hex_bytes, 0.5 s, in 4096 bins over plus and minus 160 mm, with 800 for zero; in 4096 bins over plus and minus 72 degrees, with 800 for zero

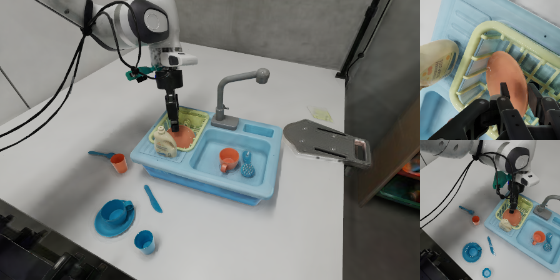R -108 432 498, 6 91 -42, -13 42 90, 28. Camera 545, 0 70 71, 100 0 0

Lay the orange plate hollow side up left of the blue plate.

8017D97DB8197FF7FAFFF
